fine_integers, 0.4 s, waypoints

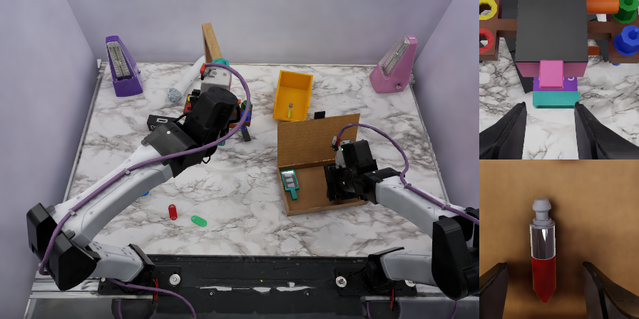R 248 -236 21, 48 9 -87, 19 -98 0, 45. L 322 113 278, 89 -6 -46, -10 -99 -5, 29. Camera -175 60 936, 50 -1 -87, 0 -100 1
24777,-23551,2140,-29836,-2837,-7743,4505,32161,11337,27769,26684,-1706,16362,2903

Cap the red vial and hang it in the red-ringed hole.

25016,-23500,2288,-29750,-3046,-7812,3966,32179,11256,27853,26785,-1742,16229,2919
